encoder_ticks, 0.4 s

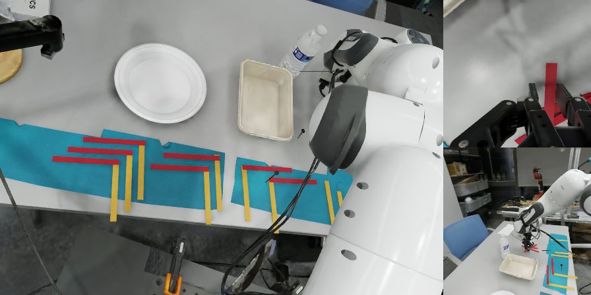R joints -1 66 -18 -73 23 134 86, 697 -175 24, -3 2 -100, 93 -36 -3, 27. Camera 53 246 865, 45 -17 -88, 27 -91 31
2036,2801,1844,1219,2312,3567,3023,27

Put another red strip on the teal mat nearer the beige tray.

2036,2817,1845,1229,2314,3590,3020,26
